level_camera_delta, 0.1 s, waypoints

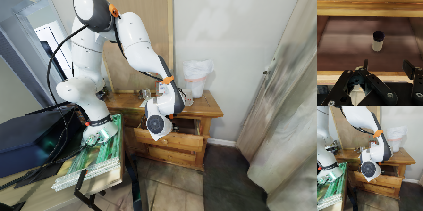R 37 451 500, 22 70 68, 96 -2 -28, 72. Camera 371, -5 46 89, 99 10 0

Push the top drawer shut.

R446526434522500496501
